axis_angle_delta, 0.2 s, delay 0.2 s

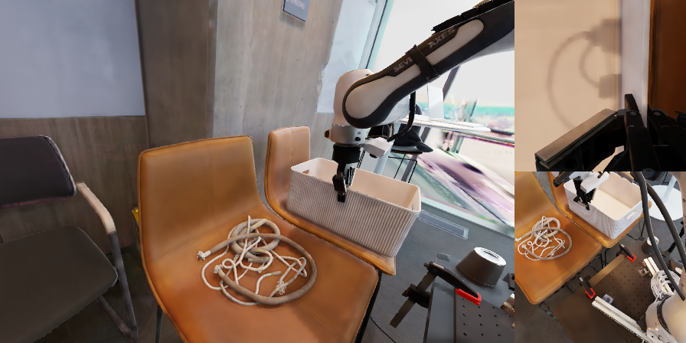R 609 -103 106, -20 -2 -98, -14 99 1, 5. Camera 426 483 407, 62 -67 -41, -69 -71 12

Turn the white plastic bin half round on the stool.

position: 0.3 0.8 8.4; rotation: -0.10 0.06 -0.99 10.0; gripper: 0.0
